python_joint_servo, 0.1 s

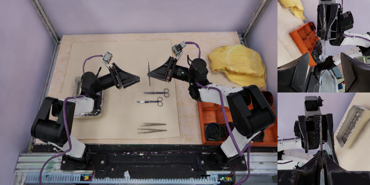R joints 25 97 47 55 -47 68, 325 2 236, 31 95 6, 41 -8 -91, 3. L joints -15 90 32 69 53 -76, 303 68 230, 37 -92 11, -39 -5 92, 58. Camera -162 27 960, 48 3 -88, 1 -100 -3
right.servo_j([0.433, 1.688, 0.813, 0.959, -0.821, 1.183])
right.gripper.move(0.003)
left.servo_j([-0.266, 1.563, 0.562, 1.208, 0.923, -1.333])
left.gripper.move(0.058)

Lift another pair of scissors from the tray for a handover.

right.servo_j([0.516, 1.574, 0.849, 0.436, -0.690, 0.662])
right.gripper.move(0.000)
left.servo_j([-0.123, 1.390, 0.578, 0.759, 0.878, -0.994])
